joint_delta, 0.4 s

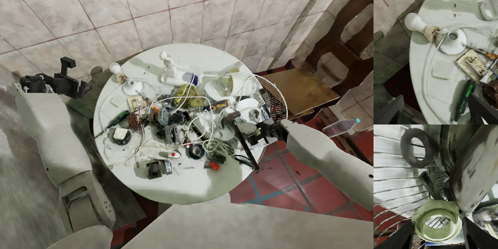R joints -4 -49 43 91 53 -9 50, 443 -322 55, 28 -2 -96, 86 45 24, 53. L joints 10 11 30 -85 -46 33 74, 590 484 248, 56 -24 -79, -40 -92 0, 72. Torso joints -135. Base. Head 0 69. Camera 160 58 914, 35 -1 -94, -1 -100 0

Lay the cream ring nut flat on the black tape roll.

R502496499511499496508495 L500500500500500500500501 B500500500
